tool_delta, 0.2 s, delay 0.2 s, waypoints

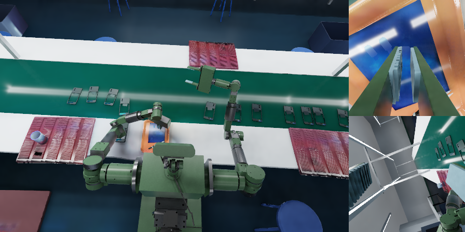R 106 862 788, -92 8 39, -7 93 -35, 86. L -75 1207 602, 0 100 0, 89 0 -46, 10. Camera 1247, 2 87 50, 100 -2 0

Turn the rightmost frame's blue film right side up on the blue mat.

R499501502500500500499 L491498500500500549497
